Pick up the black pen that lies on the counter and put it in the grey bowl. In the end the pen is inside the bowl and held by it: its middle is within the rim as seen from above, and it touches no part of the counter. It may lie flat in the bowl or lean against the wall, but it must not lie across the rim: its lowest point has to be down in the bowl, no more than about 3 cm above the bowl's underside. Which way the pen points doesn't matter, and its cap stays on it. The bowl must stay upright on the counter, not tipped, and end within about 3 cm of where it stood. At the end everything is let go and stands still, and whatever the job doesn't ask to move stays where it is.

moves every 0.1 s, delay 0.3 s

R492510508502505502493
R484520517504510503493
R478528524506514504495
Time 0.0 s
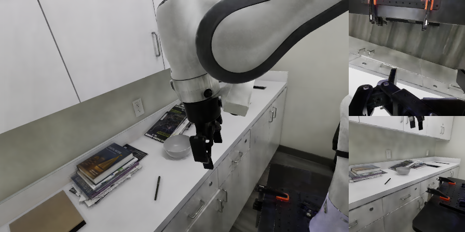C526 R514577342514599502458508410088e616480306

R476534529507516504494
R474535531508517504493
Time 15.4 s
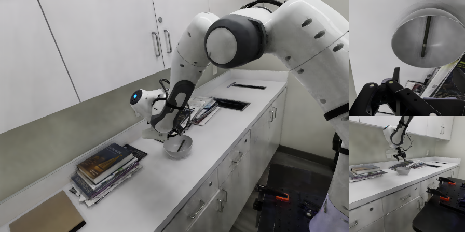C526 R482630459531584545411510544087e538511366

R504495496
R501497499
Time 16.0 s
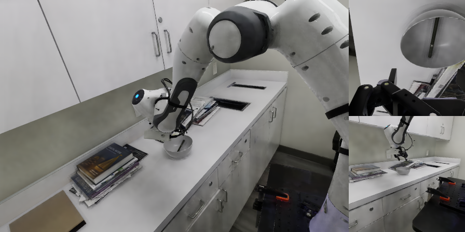C526 R485629456532583545412509546087e540508364

R498502502
R498502502
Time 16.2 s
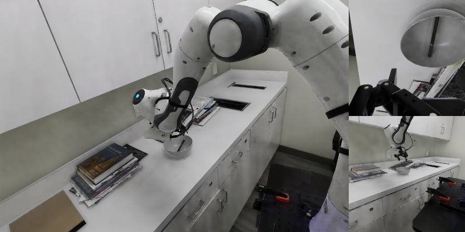C526 R485629457532583545411509546087e540507364

R498502502
R498502502
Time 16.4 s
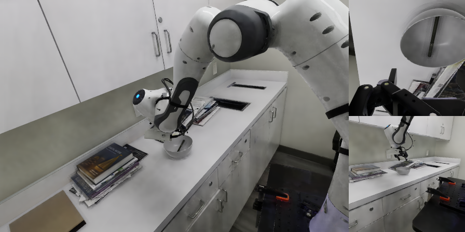C526 R485629457532583545411509545087e540508364

R499502502
R498502502
R498502502
R498501502
R498501502
R498500502
R499500501
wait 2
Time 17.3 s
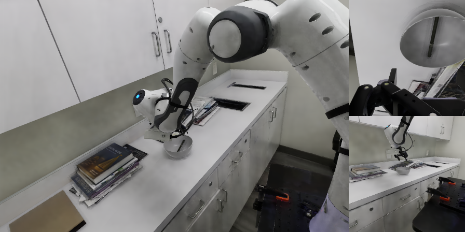C526 R485629457532583546411509545087e540508364

hold
hold
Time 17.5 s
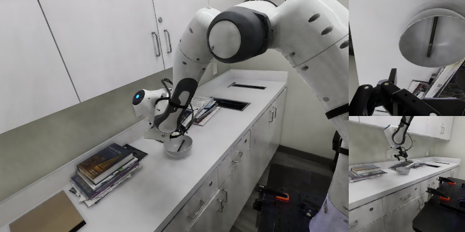C526 R484629457531583546411509545087e539508364

hold
hold
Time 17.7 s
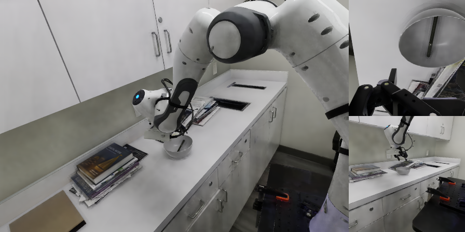C526 R484629457531583546411509545087e539508364

hold
hold
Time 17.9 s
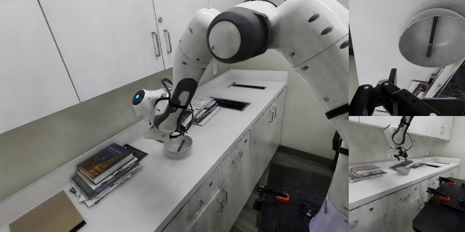C526 R484629457531583546411509545087e539508364

hold
hold
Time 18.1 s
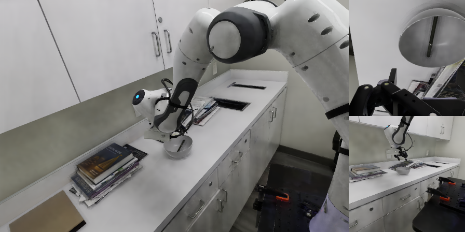C526 R484629457531583546411509545087e539508364

hold
hold
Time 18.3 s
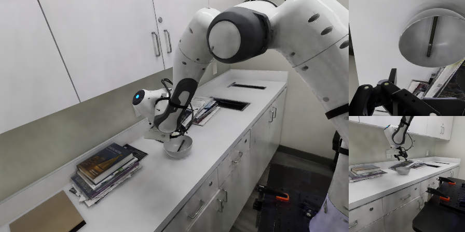C526 R484629457531583546411509545087e539508364

hold
hold
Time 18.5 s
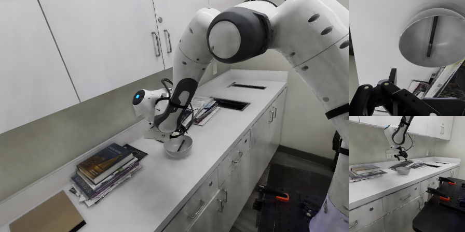C526 R484629457532583546411509545087e539508364

done
